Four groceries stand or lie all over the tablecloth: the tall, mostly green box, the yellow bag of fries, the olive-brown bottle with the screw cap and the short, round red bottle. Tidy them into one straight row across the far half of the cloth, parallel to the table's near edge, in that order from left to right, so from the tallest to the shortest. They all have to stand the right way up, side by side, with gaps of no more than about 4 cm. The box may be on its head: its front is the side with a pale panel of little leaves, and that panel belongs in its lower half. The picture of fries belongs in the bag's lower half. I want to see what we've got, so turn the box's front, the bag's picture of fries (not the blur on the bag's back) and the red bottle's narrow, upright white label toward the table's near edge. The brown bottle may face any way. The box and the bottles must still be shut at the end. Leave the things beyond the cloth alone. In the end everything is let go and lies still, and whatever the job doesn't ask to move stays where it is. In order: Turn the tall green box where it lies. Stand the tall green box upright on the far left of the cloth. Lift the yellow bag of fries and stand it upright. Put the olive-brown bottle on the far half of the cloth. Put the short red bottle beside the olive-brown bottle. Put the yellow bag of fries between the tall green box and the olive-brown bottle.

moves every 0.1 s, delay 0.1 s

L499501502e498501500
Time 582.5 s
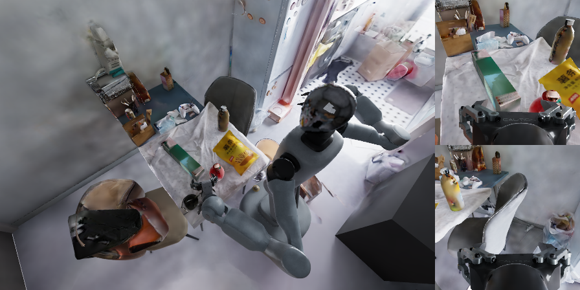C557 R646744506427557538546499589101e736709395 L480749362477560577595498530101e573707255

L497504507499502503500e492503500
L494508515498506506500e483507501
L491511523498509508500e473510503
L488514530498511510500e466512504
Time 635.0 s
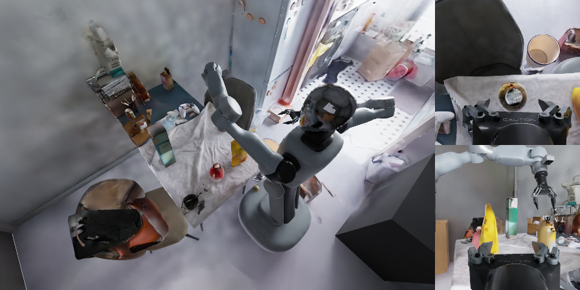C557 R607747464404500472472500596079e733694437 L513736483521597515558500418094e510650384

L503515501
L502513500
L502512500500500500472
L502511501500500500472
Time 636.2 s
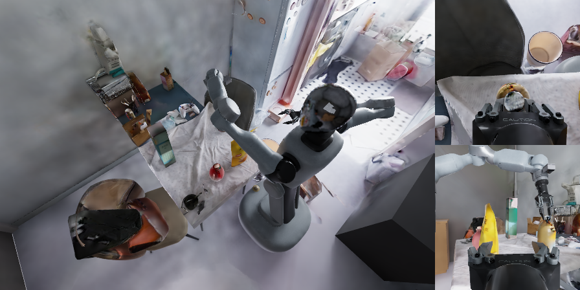C557 R607747464404500472472500596079e733694437 L514745484521597515557500418038e509653385

L500500500500500500463
L500500500500500500463
L500500500500500500463
L500498500
L500496500
L500491500
L500486500
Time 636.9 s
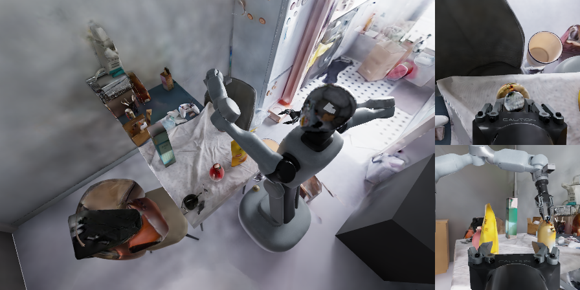C557 R607747464404500472472500596079e733694437 L515745484521597514557499418037e510652385

L499482503
L499481503
L499483503
L499488503
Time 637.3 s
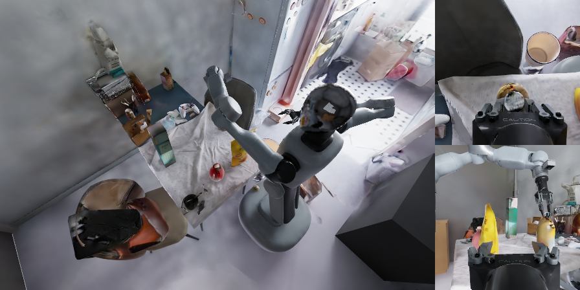C557 R607747464404500472472500596079e733694437 L515741484521597514557499418037e511651385

L499493502
L500495502
L500495502
L500495502
L500495502
L500496502
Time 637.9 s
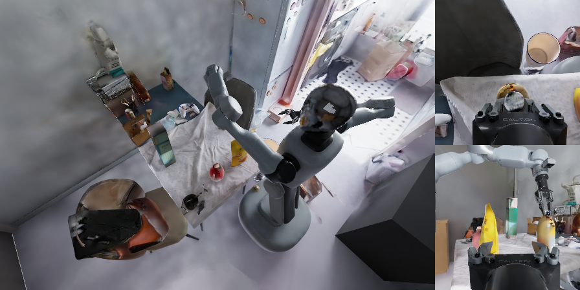C557 R607747464404500472472500596079e733694437 L514739484521597514557500418037e511650385

L500498501
hold
hold
L480499488e493499488
L438499457500499500490e479499463
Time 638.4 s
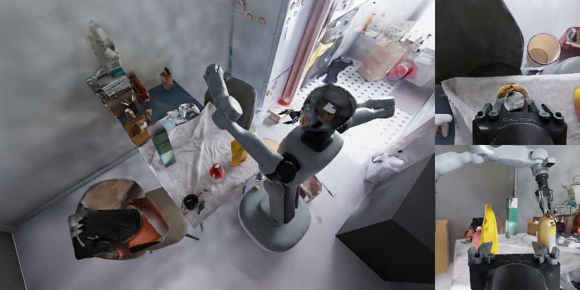C557 R607747464404500472472500596079e733694437 L513738483522596515556500417037e509650380

L405503426500497500490e469501441
L421507431499496500490e475503447
L470507466e490502477
L501503494
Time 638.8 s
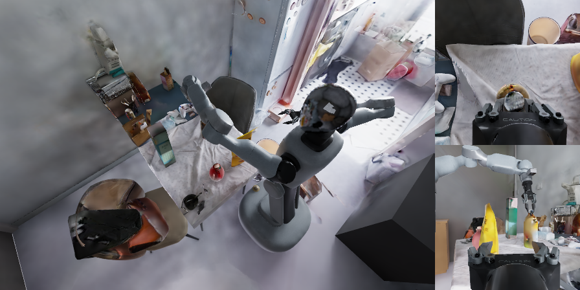C557 R607747464404500472472500596079e733694437 L485739461521597515559500420037e502651367

L504501501
L500501500
hold
L499507499
L498512499
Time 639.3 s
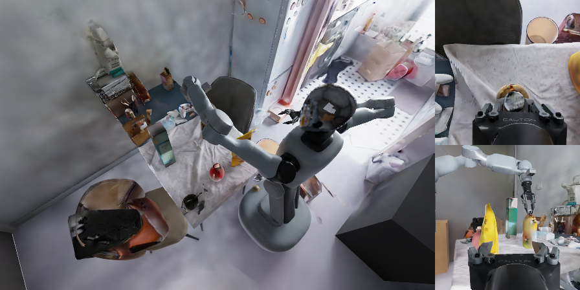C557 R607747464404500472472500596079e733694437 L485739461521597515559500419037e501651366

L498515497
L499513497
L500510498
L500509499
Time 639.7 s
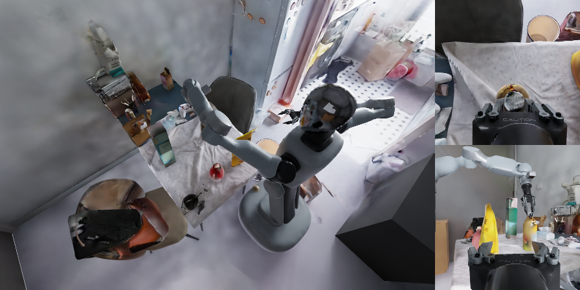C557 R607747464404500472472500596079e733694437 L485744461521597515559500419037e501652367

L499507499e503497504
L499505499e504495504
L499501499500500500524
L499501499500500500524
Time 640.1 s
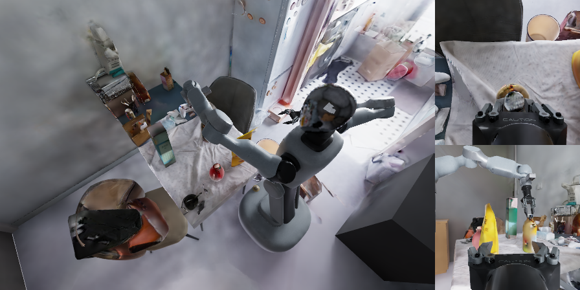C557 R607747464404500472472500596079e733694437 L485745460521597515559500419038e501651367

L499501499500500500521
L500503499499500500507
L500503499
L500502498
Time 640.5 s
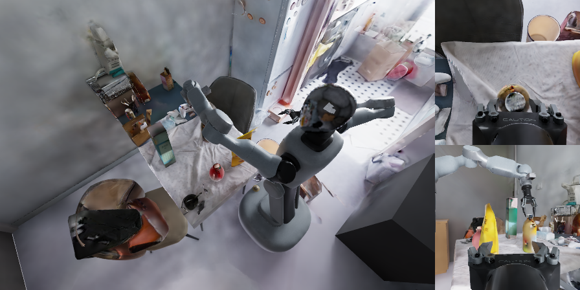C557 R607747464404500472472500596079e733694437 L485745461521597515559500419060e501651367

L500502498
hold
L499495498
L498489497
L495484499
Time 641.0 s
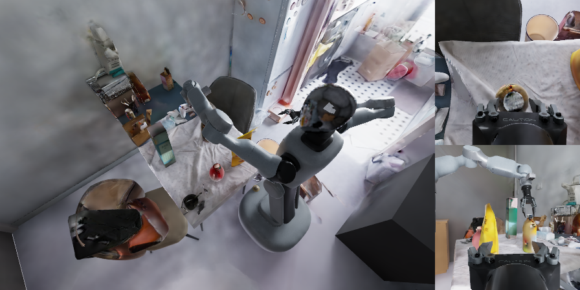C557 R607747464404500472472500596079e733694437 L485744460522597514558499419060e502651367

L496487500
L496488499501500500540
L497486499501500500540
L496484499501500501530e508489500
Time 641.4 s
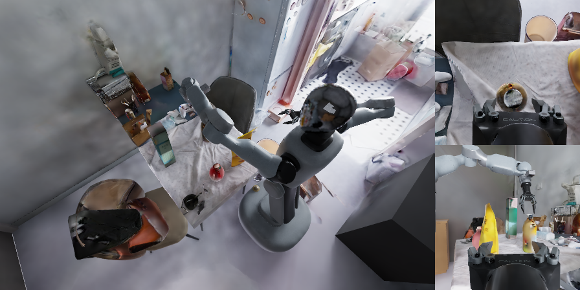C557 R607747464404500472472500596079e733694437 L484739459522597515559499419089e503649367

L497487500500500501511e508489503
L498494500
hold
hold
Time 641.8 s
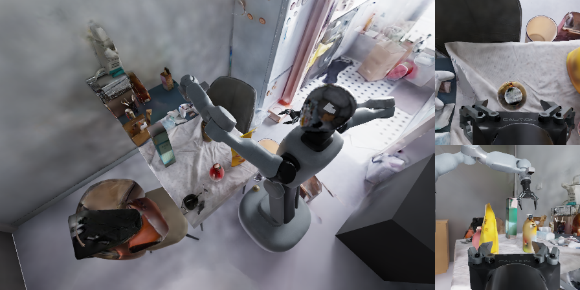C557 R607747464404500472472500596079e733694437 L483736459521597514559499419100e504647366

hold
L498499494500501500500e499499495
L491502476499505502500e497496483
L485506452498509504500e496492466
L485510430497514504500e496491452
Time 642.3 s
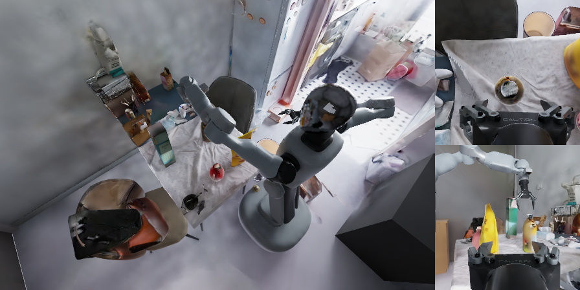C557 R607747464404500472472500596079e733694437 L479737449518598512553501415100e503645358

L492516416496518503500e496493441
L503522408495521501500e497499435
L517527409496525498500e500505432
L530529415498527496500e502511433
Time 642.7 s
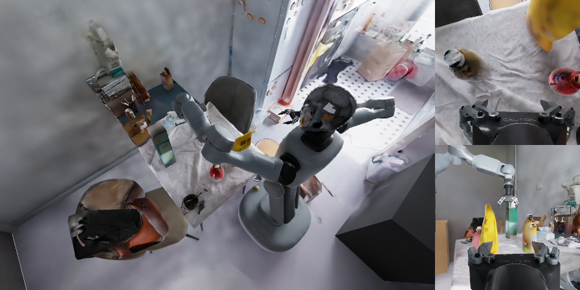C557 R607747464404500472472500596079e733694437 L477744413517599502525497403100e502645335

L540530425499528495500e503516437
L546529439501528494500e504520445
L545525454502525494500e504521456
L537519469502519495500e503518469
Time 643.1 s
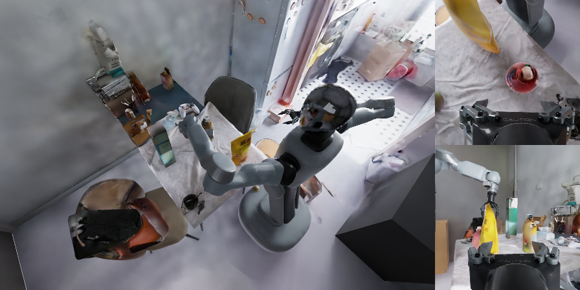C557 R607747464404500472472500596079e733694437 L492755387523597495486498401100e503651313

L524511484501512497500e501512483
L511504494501505498500e500505493
L503500499
hold
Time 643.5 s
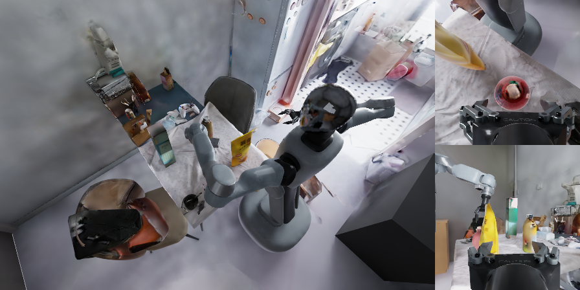C557 R607747464404500472472500596079e733694437 L498758383525597493476500403100e504654307

hold
hold
L502506500
L503511500
L504515498e499496506
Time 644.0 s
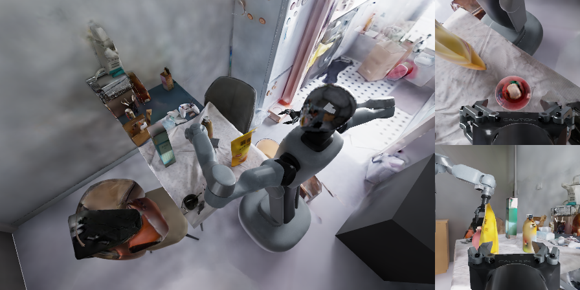C557 R607747464404500472472500596079e733694437 L499760383525597494476500403100e504654307

L504515498e500495507
L503512497
L504512497
L504513498
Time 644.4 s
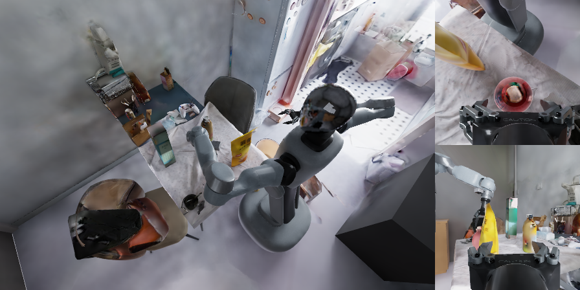C557 R607747464404500472472500596079e733694437 L500765383525597494476500403100e503654308

L505515498
L504515498
L504515498
L504511499
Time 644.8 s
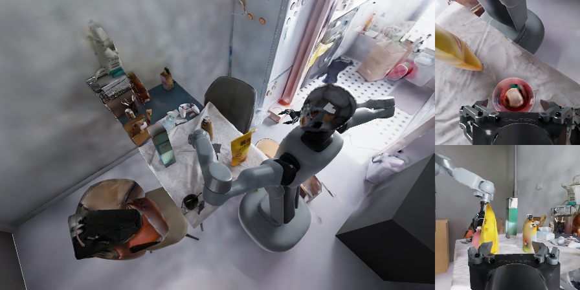C557 R607747464404500472472500596079e733694437 L501770382525597494476500403100e502656309

L504510499
L503511499
L503511499
L503509500
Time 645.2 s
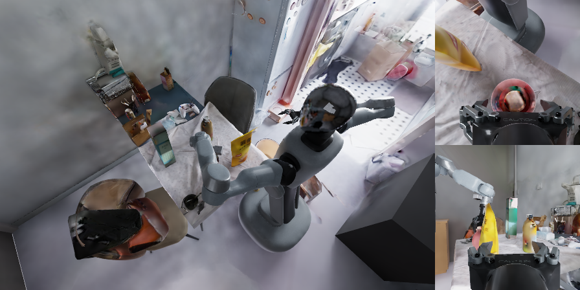C557 R607747464404500472472500596079e733694437 L502774382525597494476500403100e501658309

L502506500
L501505499
L501503500500500501460e498507498
L501502500500500500460e498506498
